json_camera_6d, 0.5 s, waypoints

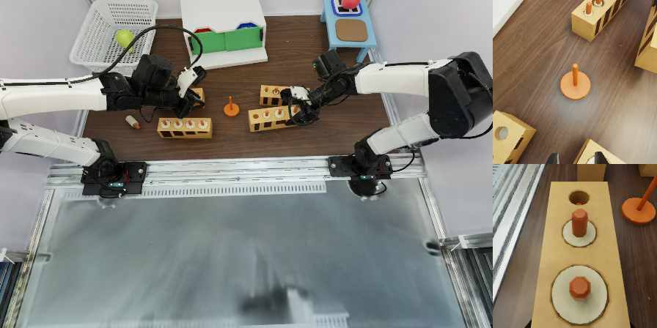R 134 -158 788, -75 37 55, -16 -90 40, 52. L -148 -195 747, 61 -11 79, 55 77 -32, 23. Camera 746, 0 -39 -92
{"right": {"position": [0.134, -0.158, 0.788], "rotation": [-0.644, -0.208, -0.736, -0.159, -0.905, 0.395], "gripper": 0.052}, "left": {"position": [-0.148, -0.195, 0.747], "rotation": [0.567, -0.630, -0.530, 0.554, 0.768, -0.320], "gripper": 0.023}}

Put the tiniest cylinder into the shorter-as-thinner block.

{"right": {"position": [0.107, -0.211, 0.725], "rotation": [-0.653, -0.260, -0.711, -0.070, -0.914, 0.399], "gripper": 0.011}, "left": {"position": [-0.148, -0.195, 0.747], "rotation": [0.567, -0.635, -0.525, 0.557, 0.765, -0.324], "gripper": 0.024}}
